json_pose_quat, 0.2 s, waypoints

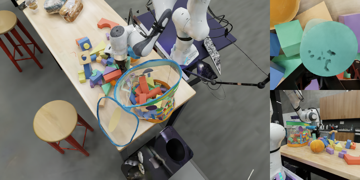R 476 -34 68, -1 2 -100, 15 99 1, 32. Camera 770 551 1073, -25 -38 -89, -83 55 0
{"arm": {"position": [0.476, -0.034, 0.068], "rotation": [0.004, -0.076, -0.997, -0.008], "gripper": 0.032}}

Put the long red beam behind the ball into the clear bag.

{"arm": {"position": [0.479, -0.030, 0.077], "rotation": [0.004, -0.075, -0.997, -0.007], "gripper": 0.000}}
